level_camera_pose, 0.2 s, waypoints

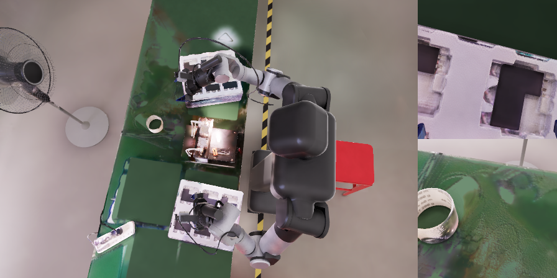R -160 1171 568, -81 58 -11, -13 0 99, 103. L -73 1183 -10, -51 85 16, -3 -20 98, 94. Camera 1379, 0 97 26, 100 0 0
R460793392419558489487500599103 L482796248449585516497480598094

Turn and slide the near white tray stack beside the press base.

L489800243469595509476483596084
